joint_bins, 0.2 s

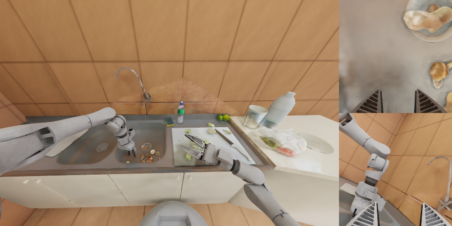R joints -71 -27 0 -94 23 46 58, 405 -60 196, 41 89 21, 77 -47 43, 59. L joints -10 59 76 -85 -116 67 39, 493 315 -58, 8 -1 -100, -19 -98 0, 44. Base. Camera 51 25 611, 84 0 -54, 0 -100 0

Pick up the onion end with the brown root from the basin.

128 128 128 128 128 128 128 128 130 140 128 115 134 134 119 91 128 128 128
